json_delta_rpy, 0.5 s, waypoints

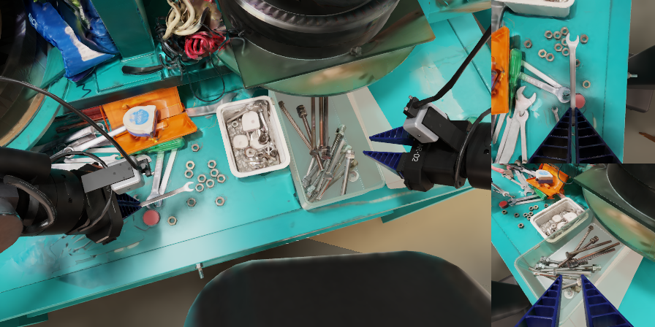R 336 -209 153, 38 65 -65, 86 -50 0, 27. L 276 195 96, 12 -45 -89, -96 -30 2, 7. Camera 143 15 752, 28 -2 -96, -8 -100 0

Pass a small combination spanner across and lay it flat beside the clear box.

{"right": {"position": {"x": -23.5, "y": 137.4, "z": -1.2}, "rotation": {"roll": -0.7, "pitch": 0.5, "yaw": 26.7}}, "left": {"position": {"x": 25.9, "y": -128.1, "z": 25.8}, "rotation": {"roll": -3.9, "pitch": -2.3, "yaw": -13.3}, "grip": 0.00}}
